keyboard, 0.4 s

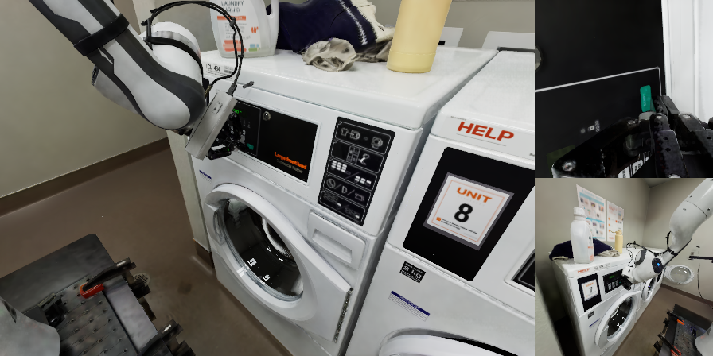R -69 318 595, 60 67 43, -53 74 -42, 0. Camera 144, -1 57 82, 100 2 0

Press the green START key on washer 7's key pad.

> d11 f2 w1
